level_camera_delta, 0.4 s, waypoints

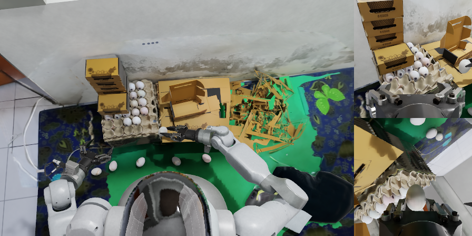R -57 1204 335, -91 35 22, -39 -52 -76, 42. L -321 1097 249, 28 60 75, 94 -2 -34, 97. Camera 1478, 1 95 32, 100 -1 0

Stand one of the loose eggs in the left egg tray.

R391507523544446471493
